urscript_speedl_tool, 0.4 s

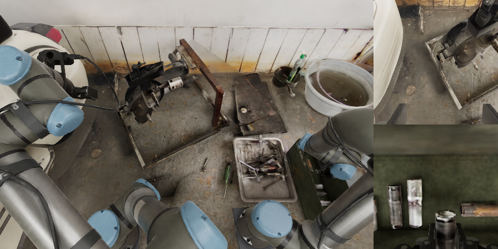R 694 1054 409, 1 100 1, -1 -1 100, 24. L -364 533 470, -5 86 51, 100 3 4, 88. Camera 1162, -1 83 56, 100 1 0

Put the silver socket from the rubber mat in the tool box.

speedl(in_tool([-0.003, -0.002, 0.158, 0.00, 0.00, 0.00]), a=5) # right
rq_move(244) # right
speedl(in_tool([0.000, 0.000, 0.000, 0.00, 0.00, 0.00]), a=5) # left
rq_move(0) # left
